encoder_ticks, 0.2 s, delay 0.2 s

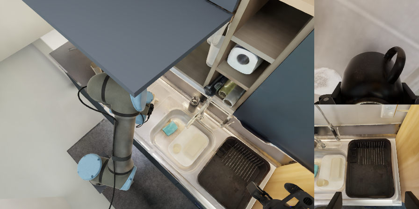R joints -73 -55 -112 -78 84 15, 375 -315 612, 46 2 -89, 0 -100 -1, 88. L joints -61 -130 -129 -12 112 89, 408 446 63, -19 30 -94, -87 -50 1, 78. Camera 133 -41 1290, 32 30 -90, 68 -73 0
1216,1425,775,1162,3006,2222,88,1354,571,583,1917,3324,3061,78

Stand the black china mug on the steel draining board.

1216,1425,775,1162,3006,2222,88,1355,536,586,1952,3323,3062,38
